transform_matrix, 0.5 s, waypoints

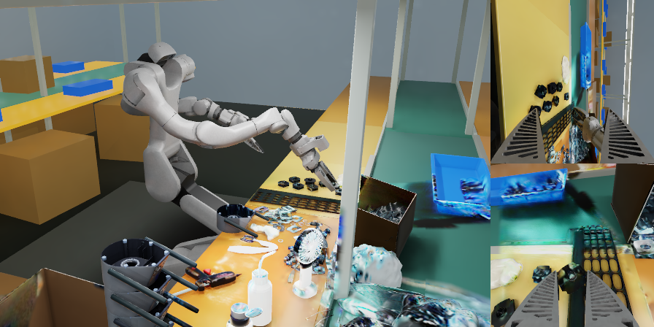R 689 115 75, 62 13 -78, 6 -99 -12, 50. L 362 263 192, 93 1 -38, 38 -1 93, 119. Camera 955 -1670 813, -32 88 -34, 94 34 0
right matrix: 0.785 0.062 0.616 0.689 -0.026 -0.991 0.134 0.115 0.619 -0.121 -0.776 0.075; gripper: 0.050
left matrix: -0.004 0.378 0.926 0.362 1.000 -0.010 0.008 0.263 0.012 0.926 -0.378 0.192; gripper: 0.119

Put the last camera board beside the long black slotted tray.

right matrix: 0.789 0.035 0.613 0.651 -0.064 -0.988 0.138 0.202 0.611 -0.148 -0.778 0.030; gripper: 0.039
